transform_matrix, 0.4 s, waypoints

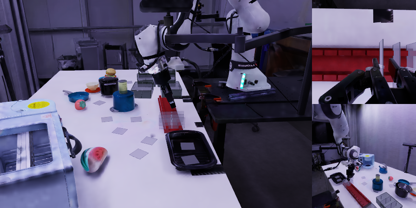R 380 257 96, -37 -2 -93, -3 100 -1, 22. Camera 500 1313 534, -4 -92 -38, -100 5 0
matrix: -0.929 -0.032 -0.368 0.380 -0.028 0.999 -0.017 0.257 0.369 -0.006 -0.930 0.096; gripper: 0.022

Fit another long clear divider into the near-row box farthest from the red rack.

matrix: -0.925 -0.016 -0.379 0.387 -0.014 1.000 -0.009 0.264 0.379 -0.003 -0.925 0.085
